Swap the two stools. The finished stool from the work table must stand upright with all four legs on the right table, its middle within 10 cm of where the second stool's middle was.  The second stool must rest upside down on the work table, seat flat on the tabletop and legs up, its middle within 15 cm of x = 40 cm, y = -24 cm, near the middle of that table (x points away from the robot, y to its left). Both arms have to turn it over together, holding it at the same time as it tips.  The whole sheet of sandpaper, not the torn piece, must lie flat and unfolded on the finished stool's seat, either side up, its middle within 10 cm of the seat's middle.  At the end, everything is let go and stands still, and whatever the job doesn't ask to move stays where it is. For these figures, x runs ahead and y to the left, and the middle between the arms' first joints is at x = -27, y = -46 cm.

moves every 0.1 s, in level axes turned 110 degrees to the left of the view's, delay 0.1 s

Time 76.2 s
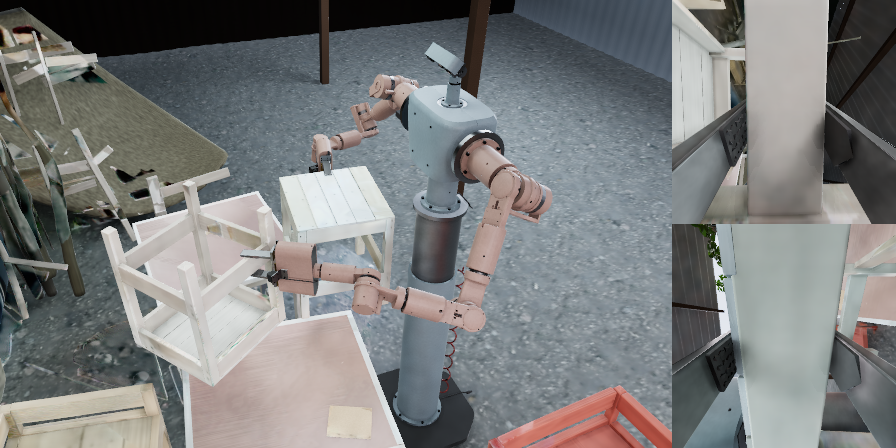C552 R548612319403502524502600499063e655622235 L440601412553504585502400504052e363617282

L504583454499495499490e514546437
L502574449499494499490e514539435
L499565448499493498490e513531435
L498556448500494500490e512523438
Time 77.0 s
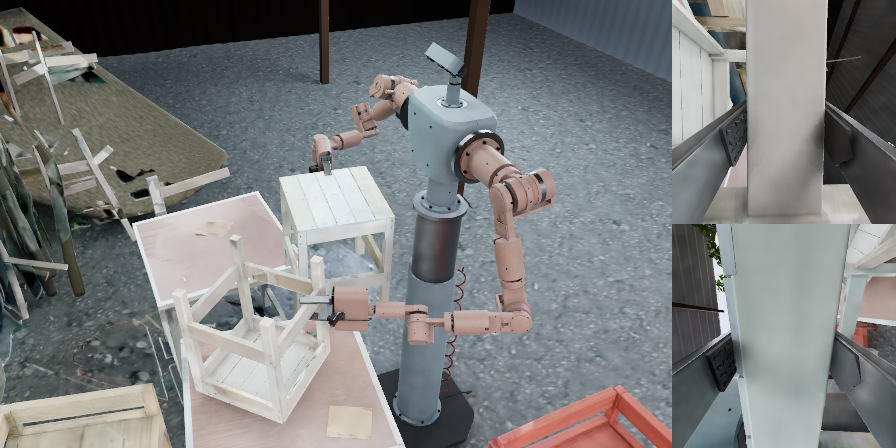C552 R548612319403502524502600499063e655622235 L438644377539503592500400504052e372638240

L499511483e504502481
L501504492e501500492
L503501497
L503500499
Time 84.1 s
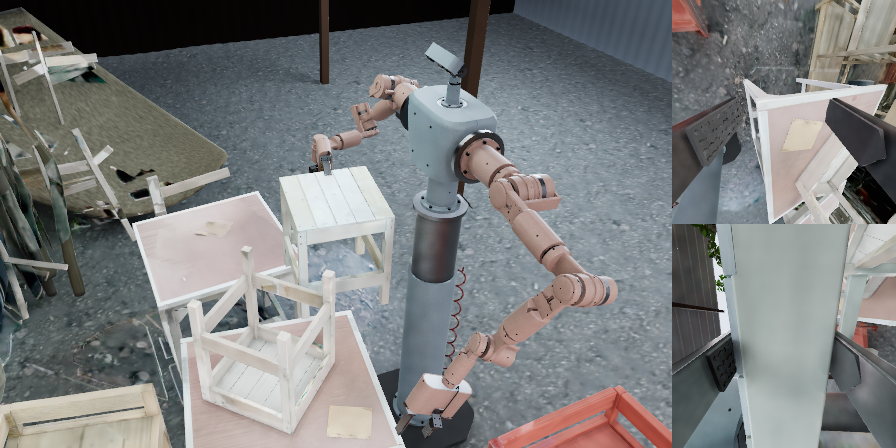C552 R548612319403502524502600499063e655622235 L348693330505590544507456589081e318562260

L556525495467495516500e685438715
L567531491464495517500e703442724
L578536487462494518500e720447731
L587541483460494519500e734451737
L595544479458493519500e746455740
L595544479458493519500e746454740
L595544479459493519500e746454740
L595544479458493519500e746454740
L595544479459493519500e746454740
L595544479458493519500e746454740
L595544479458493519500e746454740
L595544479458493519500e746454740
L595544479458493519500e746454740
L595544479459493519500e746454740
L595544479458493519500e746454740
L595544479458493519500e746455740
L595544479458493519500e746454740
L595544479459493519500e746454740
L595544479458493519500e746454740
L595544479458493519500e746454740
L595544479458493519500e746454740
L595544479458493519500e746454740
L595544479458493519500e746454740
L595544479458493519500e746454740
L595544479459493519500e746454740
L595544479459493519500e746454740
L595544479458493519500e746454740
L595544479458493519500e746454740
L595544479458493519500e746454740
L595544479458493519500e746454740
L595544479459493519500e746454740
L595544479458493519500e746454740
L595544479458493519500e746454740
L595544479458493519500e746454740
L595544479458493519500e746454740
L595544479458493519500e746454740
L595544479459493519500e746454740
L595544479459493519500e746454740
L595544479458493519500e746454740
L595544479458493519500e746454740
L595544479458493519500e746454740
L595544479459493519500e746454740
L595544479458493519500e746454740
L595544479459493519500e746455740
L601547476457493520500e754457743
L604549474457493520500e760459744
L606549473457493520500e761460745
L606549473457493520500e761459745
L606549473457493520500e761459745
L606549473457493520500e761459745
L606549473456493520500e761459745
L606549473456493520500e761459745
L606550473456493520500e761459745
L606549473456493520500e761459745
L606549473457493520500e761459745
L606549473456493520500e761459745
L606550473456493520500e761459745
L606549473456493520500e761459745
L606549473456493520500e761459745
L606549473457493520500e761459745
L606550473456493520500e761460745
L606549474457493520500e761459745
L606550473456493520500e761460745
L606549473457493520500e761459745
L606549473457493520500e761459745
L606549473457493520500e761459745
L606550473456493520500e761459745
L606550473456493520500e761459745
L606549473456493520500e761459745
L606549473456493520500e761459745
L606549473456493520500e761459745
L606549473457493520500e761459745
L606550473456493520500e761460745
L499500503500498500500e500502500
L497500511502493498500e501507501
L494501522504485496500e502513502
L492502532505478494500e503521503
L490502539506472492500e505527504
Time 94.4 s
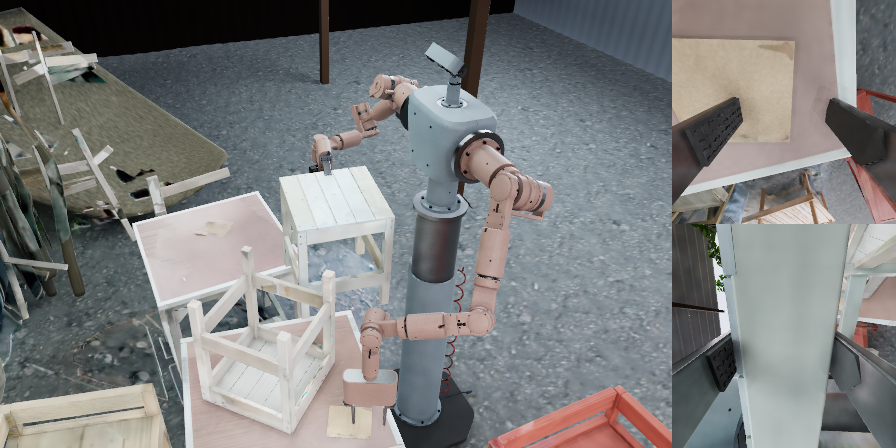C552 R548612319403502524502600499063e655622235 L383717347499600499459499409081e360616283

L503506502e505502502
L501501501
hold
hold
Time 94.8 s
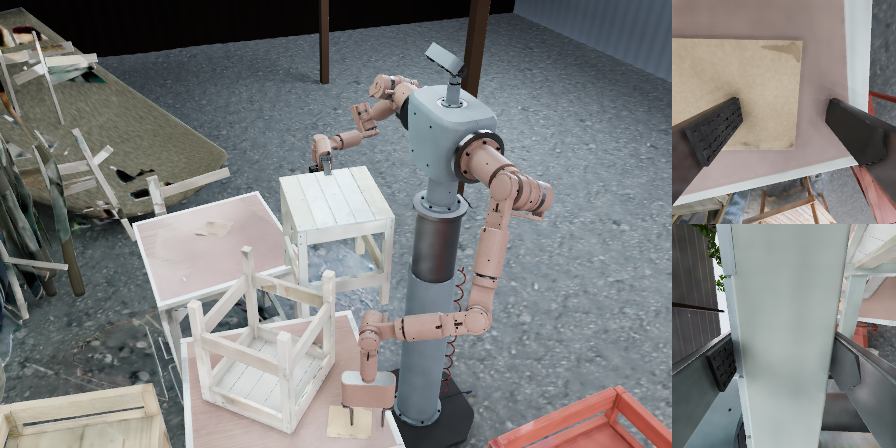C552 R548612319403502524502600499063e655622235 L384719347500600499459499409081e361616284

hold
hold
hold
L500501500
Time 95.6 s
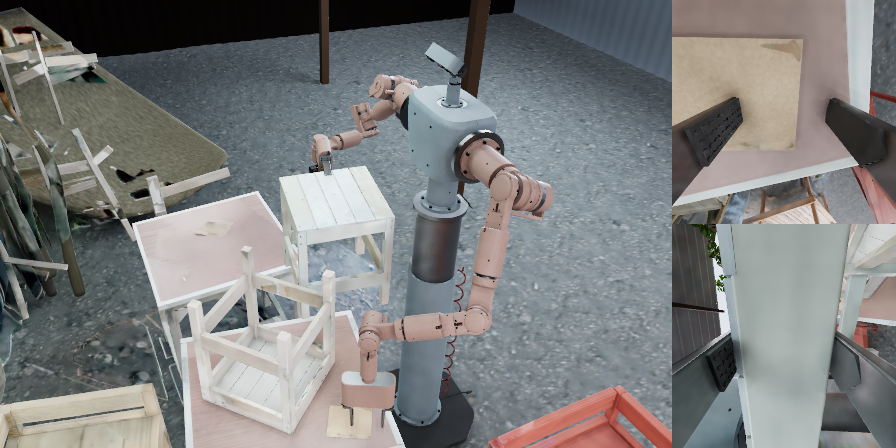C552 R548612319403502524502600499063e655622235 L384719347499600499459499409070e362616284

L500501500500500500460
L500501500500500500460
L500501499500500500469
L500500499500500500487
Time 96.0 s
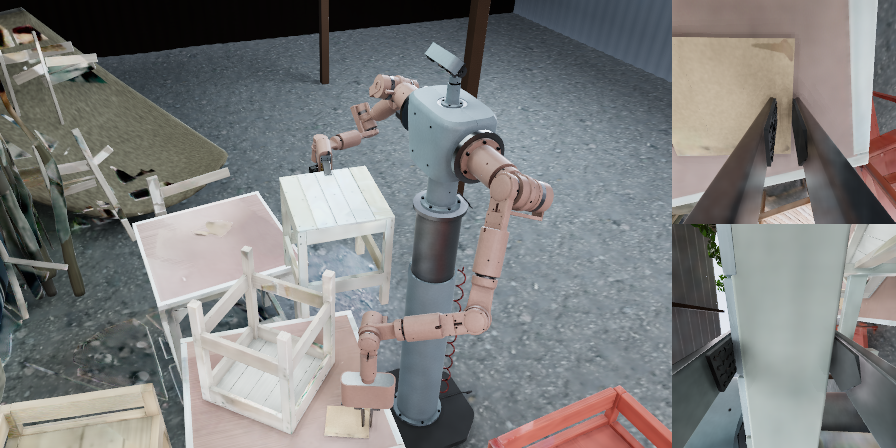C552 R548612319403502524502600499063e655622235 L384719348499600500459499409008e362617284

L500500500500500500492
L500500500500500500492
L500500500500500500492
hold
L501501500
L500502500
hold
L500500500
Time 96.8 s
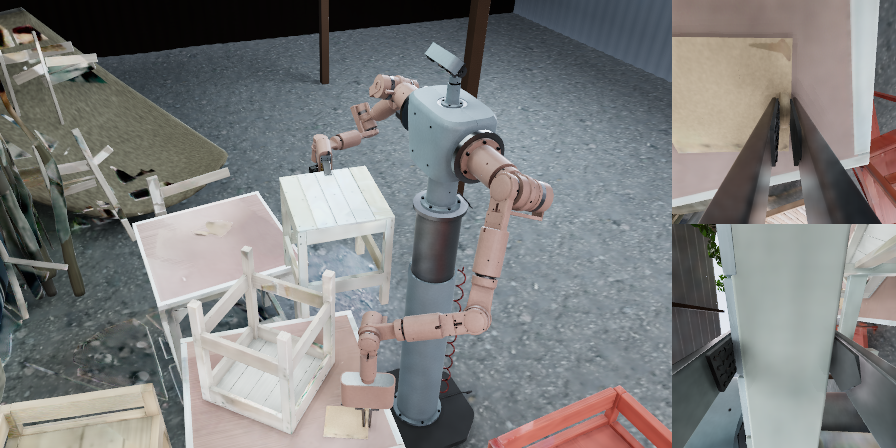C552 R548612319403502524502600499063e655622235 L384720348499600500459499409008e362616284

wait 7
L500494500
L500487500
L500476500
L499467500
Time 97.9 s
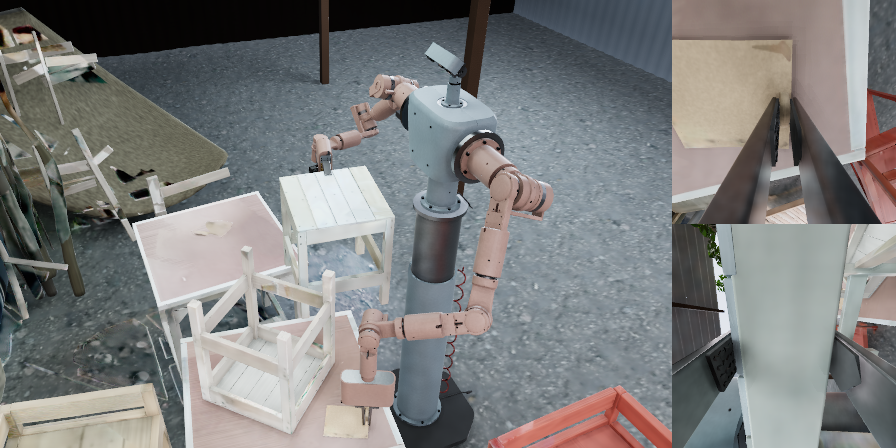C552 R548612319403502524502600499063e655622235 L384715347499600500459499409008e360615284

L499457501
L498450501
L498447501501503499492
L499447501501506498492
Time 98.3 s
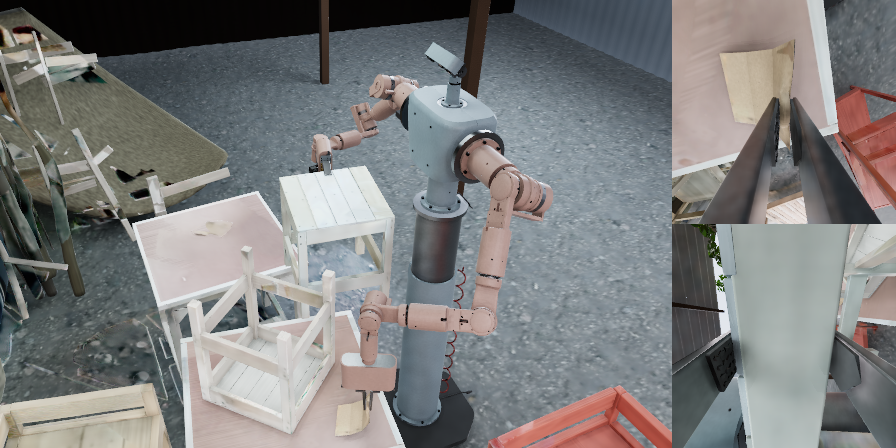C552 R548612319403502524502600499063e655622235 L384699347499600500458499409008e354610285

L498447501501509498492
L499447502502510497492
L499447502502511497492
L498446502502513497492
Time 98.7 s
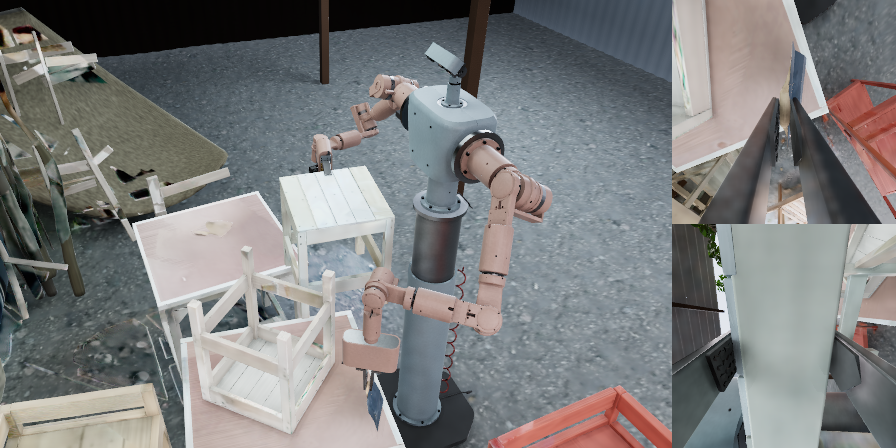C552 R548612319403502524502600499063e655622235 L385677348504600501446503416008e348602286

L501446502503514496492
L502446501503514496492
L507448499503515496492
L512448499503515495492
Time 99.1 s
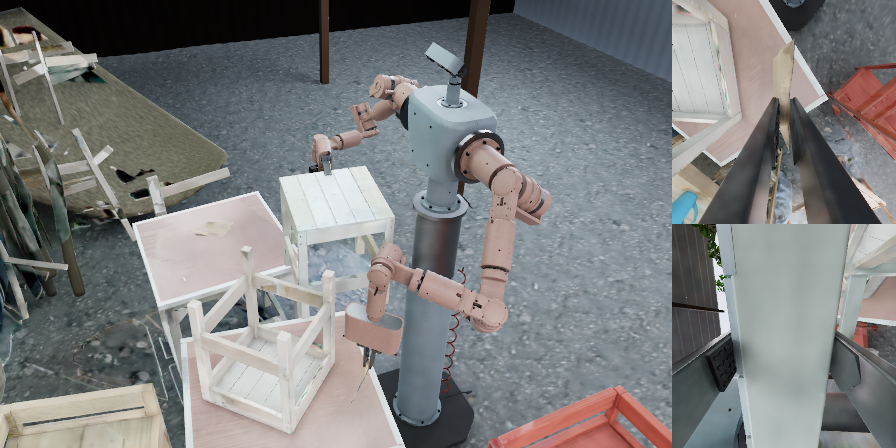C552 R548612319403502524502600499063e655622235 L386656348510599503430509429008e343592288

L517449497502516495492
L519450496503516495492
L524452496503517495492
L527454495503517495492
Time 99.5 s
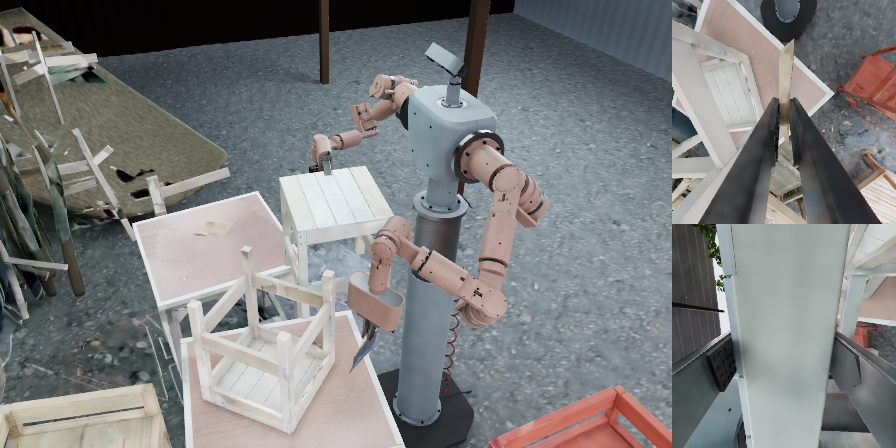C552 R548612319403502524502600499063e655622235 L393635346518598502416516448008e342583292

L530456495503517495492e506476516
L531457494503518495492e509476517
L533458493503517495492
L536460492503517495492
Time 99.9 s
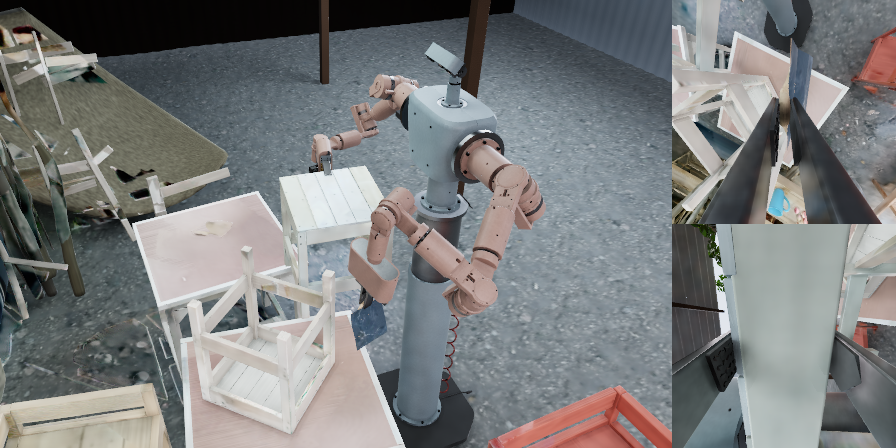C552 R548612319403502524502600499063e655622235 L407615343527596500407526474008e346573300

L537462491502517495492
L538462491502516495492
L539463491503515496492
L540465491503514496492e534489523
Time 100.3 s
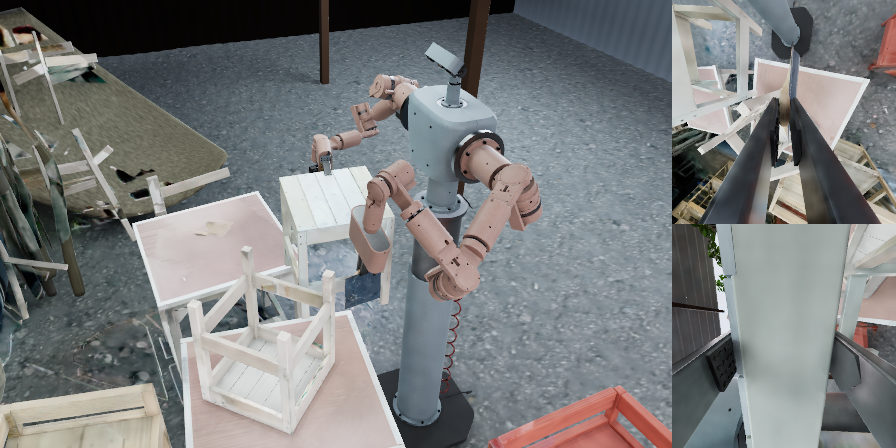C552 R548612319403502524502600499063e655622235 L421602339532595497405532494008e353567307

L541466491502514496492e538491523
L543467490502513496492
L540470490502511497492
L536474491501509497492
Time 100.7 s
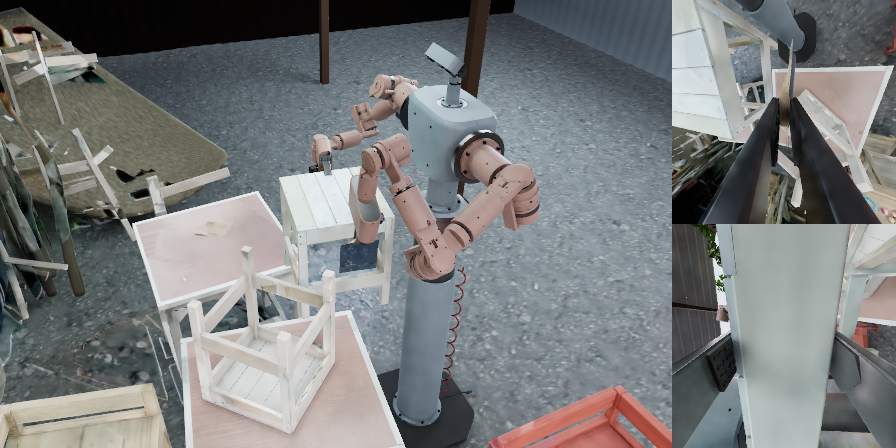C552 R548612319403502524502600499063e655622235 L437589336536593493408537512008e367562315

L529479493501507498492e535495513
L524483494501505499492e536500512
L515491496500503499492
L506497498
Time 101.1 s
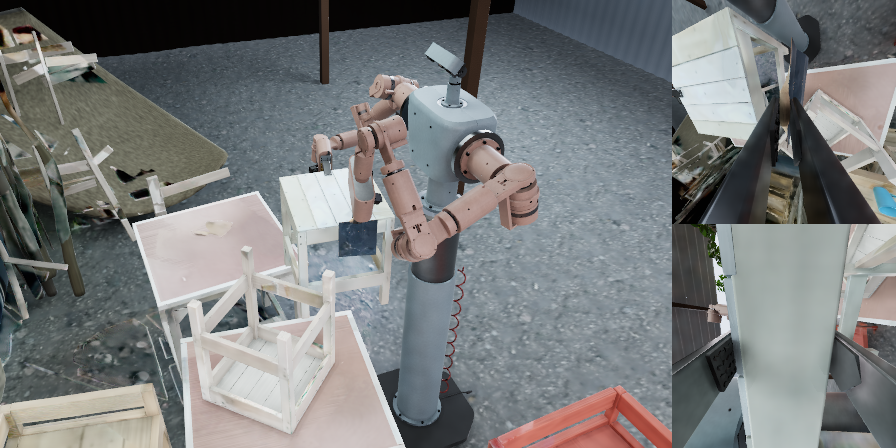C552 R548612319403502524502600499063e655622235 L448581332538592490410539521008e379559320

hold
hold
hold
hold
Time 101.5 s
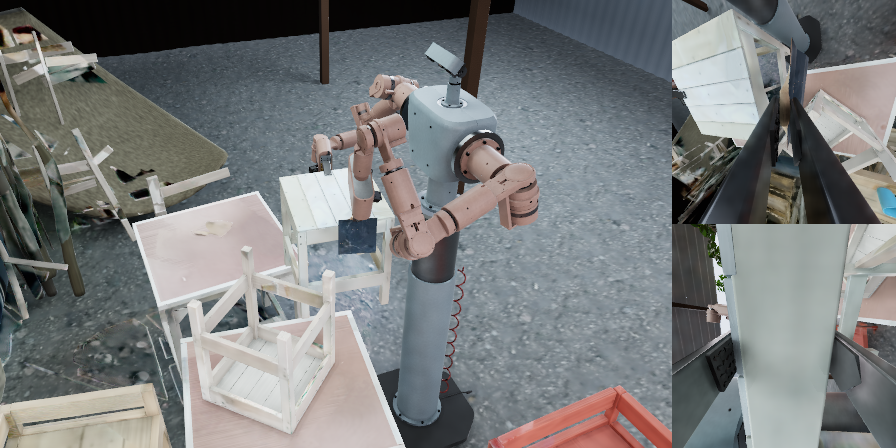C552 R548612319403502524502600499063e655622235 L449581332538592490411539522008e380559321

hold
hold
hold
hold
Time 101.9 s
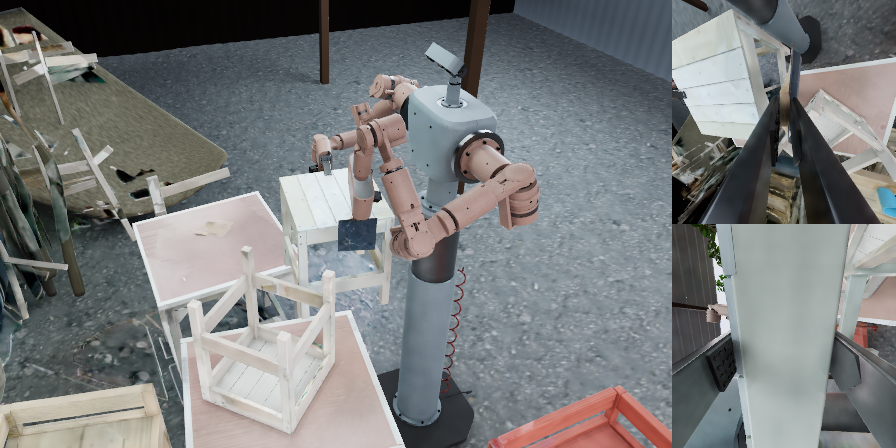C552 R548612319403502524502600499063e655622235 L449581332538592490411539522008e380559321

hold
hold
hold
hold
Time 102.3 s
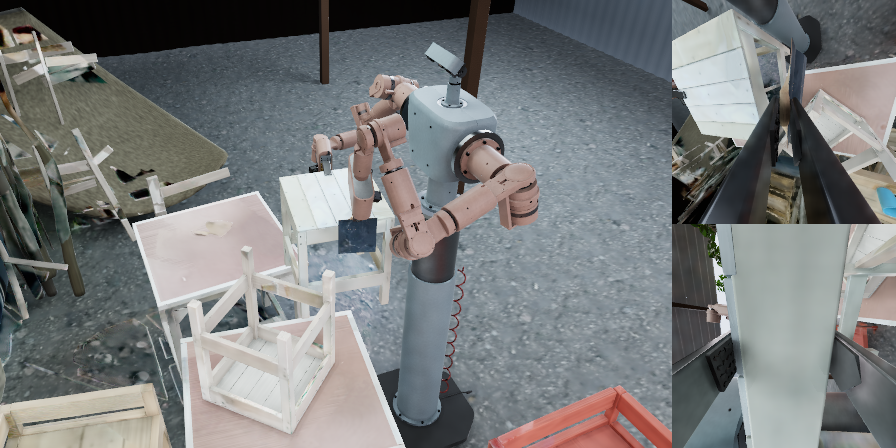C552 R548612319403502524502600499063e655622235 L449581332538592490411539522008e380559321

hold
hold
L508503502500498500492e505502501
L532513505499494499492e519508504
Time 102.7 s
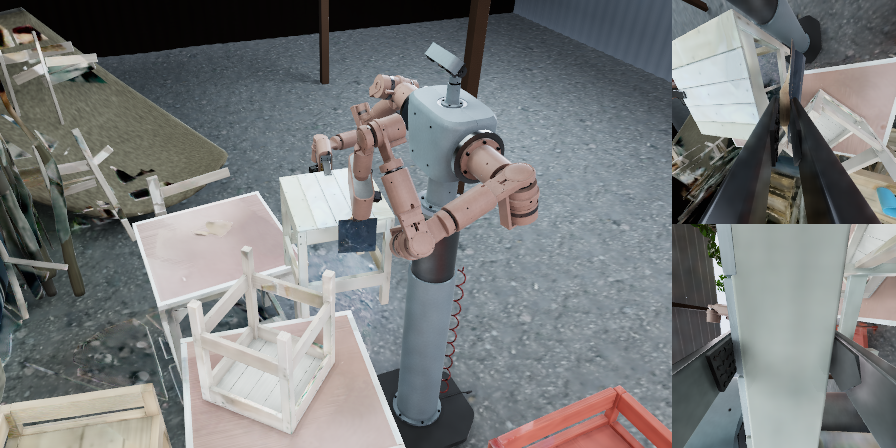C552 R548612319403502524502600499063e655622235 L450581333538592491410539520008e383560321

L563524508498491498492e538516507
L589533505498489497492e555522507
L608536498499488495492e567525504
L617532488500489493492e572526498
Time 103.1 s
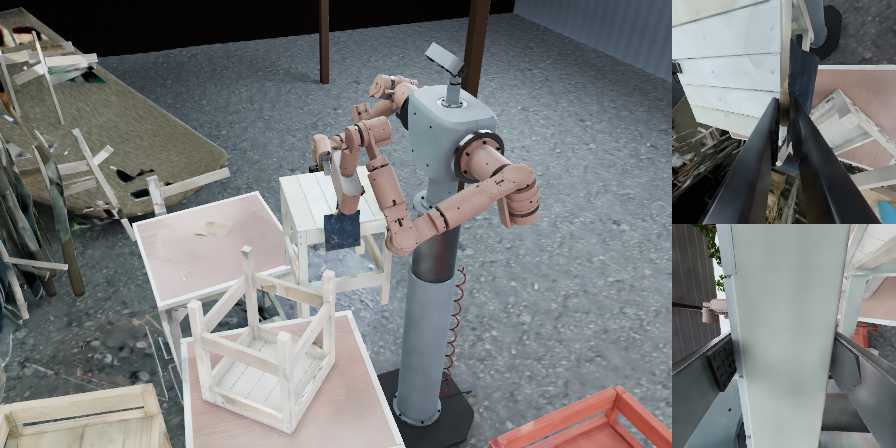C552 R548612319403502524502600499063e655622235 L483592336543590497410543503008e400566322

L615523478501491491492e571523492
L604512471502494489492e563519488
L582503470502497490492e549514487
L550499478501499493492e531507491
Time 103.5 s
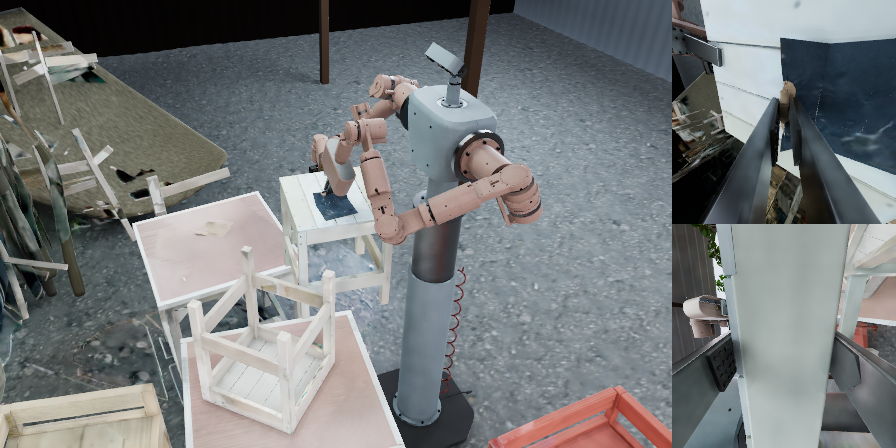C552 R548612319403502524502600499063e655622235 L521598328554584503416554494008e422574320

L521499490e513503496
L505500498
hold
hold
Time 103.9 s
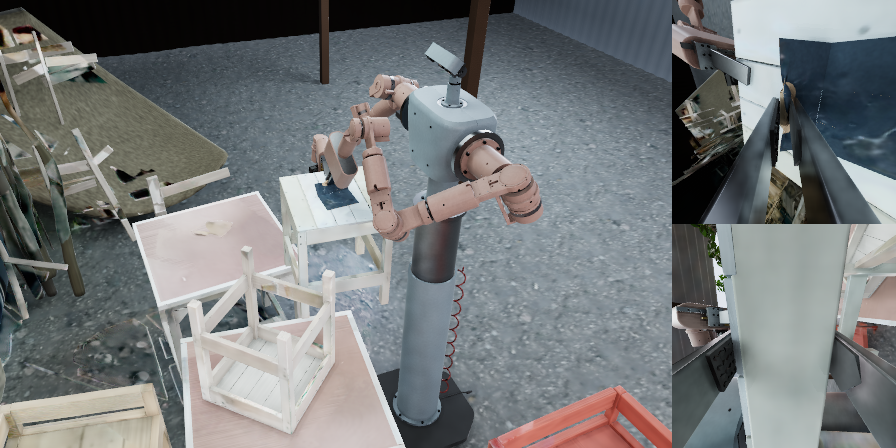C552 R548612319403502524502600499063e655622235 L530598324558581504419558494008e429575318

hold
L500500500500500501521
L500500500500500501521
L500500500501500500510
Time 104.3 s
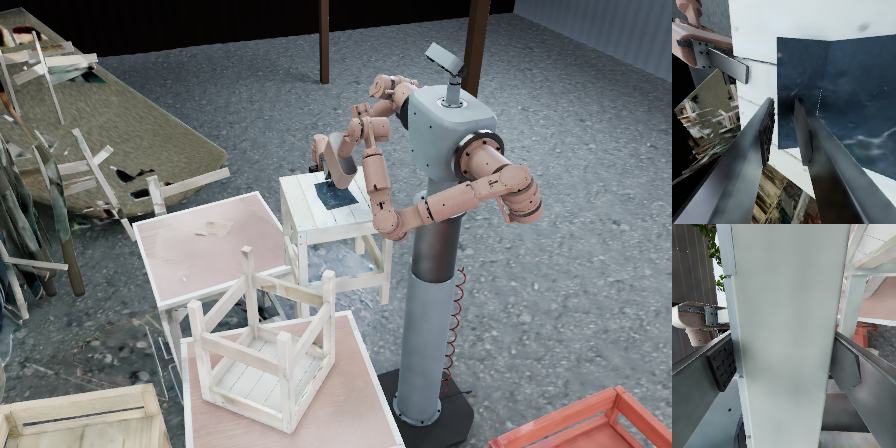C552 R548612319403502524502600499063e655622235 L530599325557582504418557493028e429575318

hold
hold
hold
L492485499500500500540
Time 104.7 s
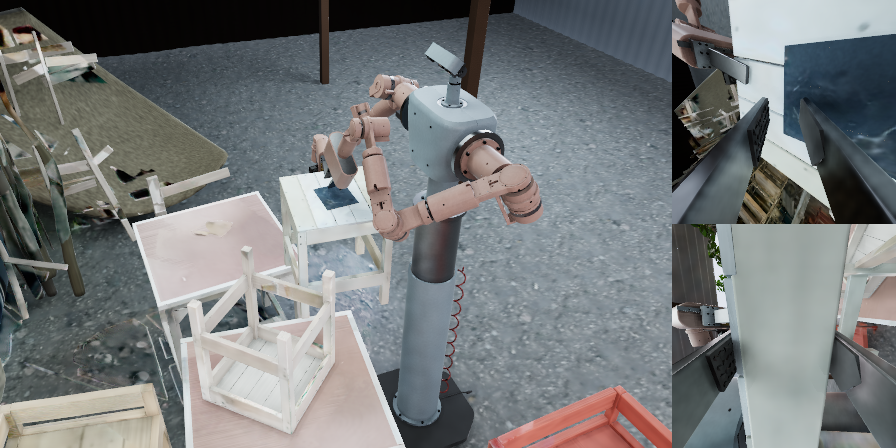C552 R548612319403502524502600499063e655622235 L530598324557582504418557494028e428575318

L484469499500500500540
L481460499500500500530
L480460499500500500514
L481460500501500499505
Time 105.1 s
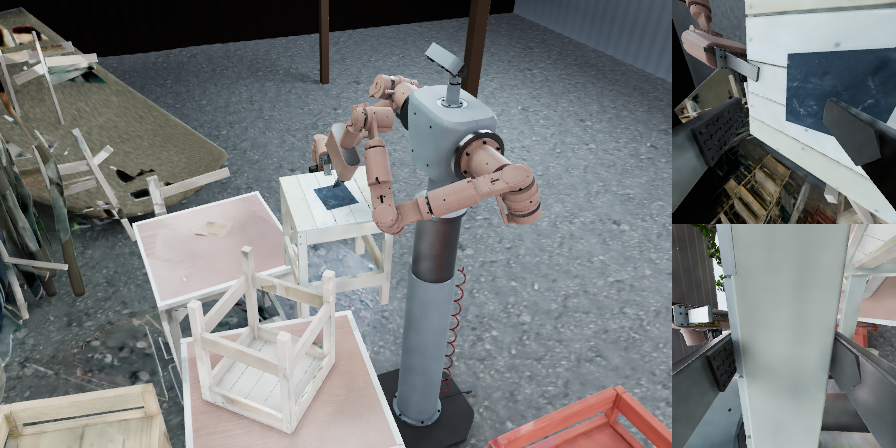C552 R548612319403502524502600499063e655622235 L524587324557582504418557493079e427568320

L481461500
L488477500
L496492500e495490502
Le497495501
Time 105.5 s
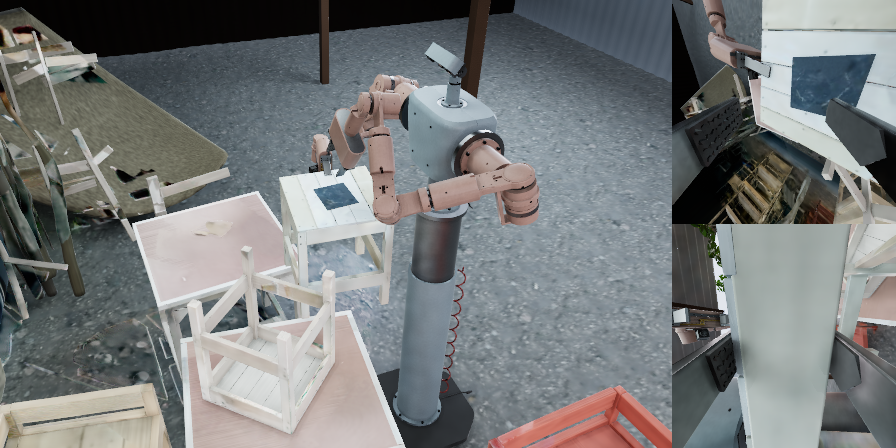C552 R548612319403502524502600499063e655622235 L518575324558582504419558493081e424560322

hold
hold
hold
R503501506500503500490e500500498
R510501523500510500490e496503493
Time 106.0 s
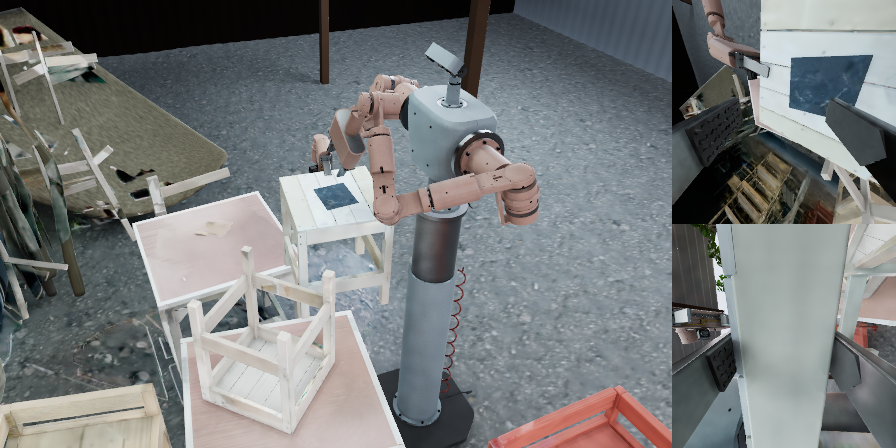C552 R549612319403502525502600499063e655622234 L518575324558582505419558493081e423559322

R523503544500519500490e491507487
R541504562500528500490e486510481
R562506570499535501490e483511475
R584508569499540501490e481510471
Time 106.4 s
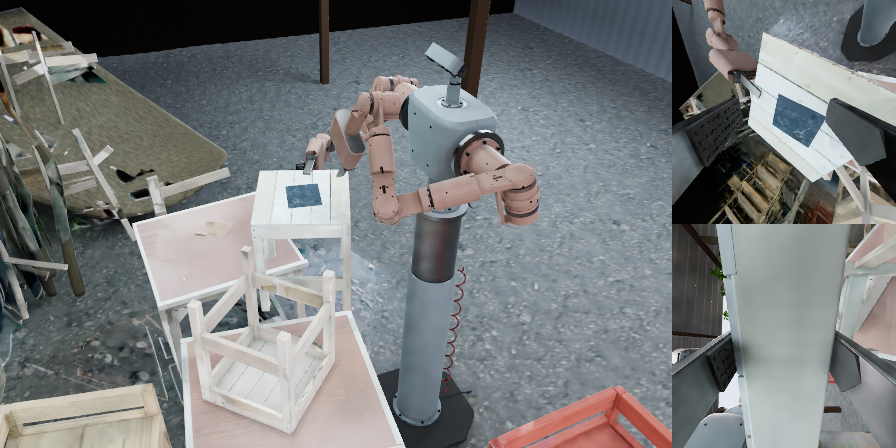C552 R565613343419502559501600498063e650625227 L518575324558582505419558493081e423559322

R604511559499542501490e480509469
R617513543500541500490e480506468
R620514525500539499490e481504470
R609512508499534498490e484502473
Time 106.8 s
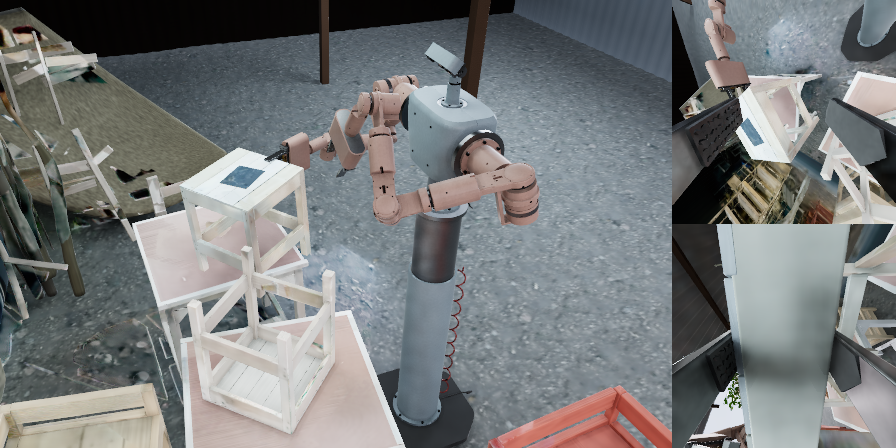C552 R605617362460502591500600498063e643627217 L518575324558582505419558493081e423559322

R586509497499526498490e488500478
R552505494500516498490e492500486
R520502496500506499490e497500494
R503501499
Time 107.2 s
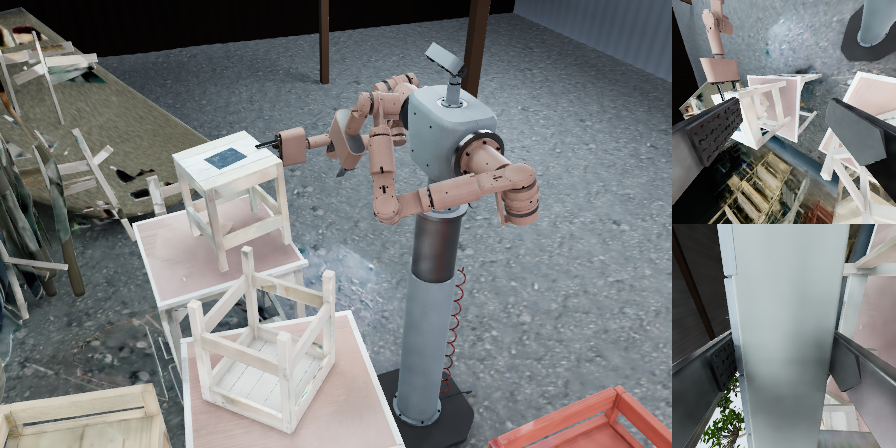C552 R635620362490503600502600497063e639628210 L518575324558582505419558493081e423559322

hold
hold
hold
hold
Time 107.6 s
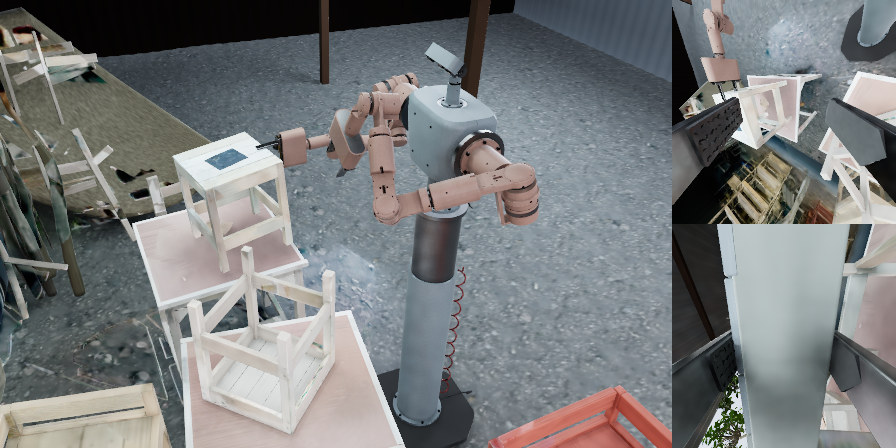C552 R635620361490503599500600497063e637629210 L518575324558582505419558493081e423559322

R502504501e495503501
R504516502499499500490e486509504
R504528503498498501490e477514507
R502532502499497501490e472516509
R500526501501496502490e473514510
